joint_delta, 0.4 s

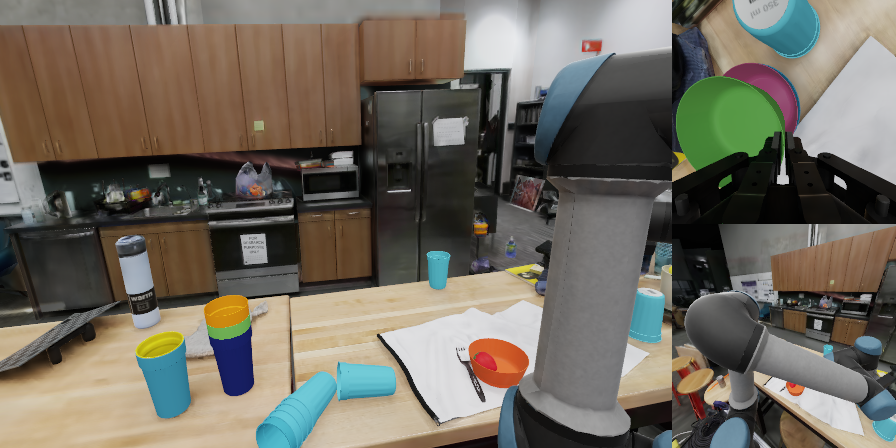R joints -235 -81 112 -135 -86 75, 445 -373 129, 20 -17 -96, -74 62 -26, 4. Camera -152 428 540, 93 -24 -27, -26 -96 -6

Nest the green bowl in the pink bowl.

R486534533435504486496
